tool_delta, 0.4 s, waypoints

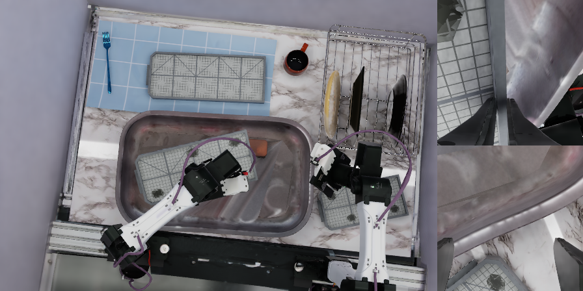R 282 1312 110, -62 72 31, 48 3 88, 69. L -58 1308 48, 9 99 -5, 23 -7 -97, 8. Camera 1505, 0 99 14, 100 0 0

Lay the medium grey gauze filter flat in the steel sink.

R500500500500500500501 L514533558487493532492
